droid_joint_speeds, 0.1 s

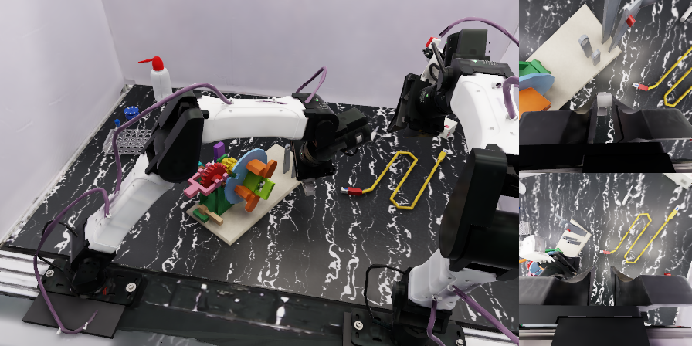R joints -3 74 71 -43 -19 4, 333 -267 234, 67 28 -68, 13 -95 -27, 33. L joints -60 135 123 -65 -39 -75, 314 -94 93, 65 15 -75, 31 -95 8, 25. Camera -351 -97 716, 71 13 -69, 18 -98 0

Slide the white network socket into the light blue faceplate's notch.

[0.00, 0.00, 0.00, 0.00, 0.00, 0.00, 0.63, -0.13, -0.11, 0.22, -0.28, -0.14, 0.61, 1.00]
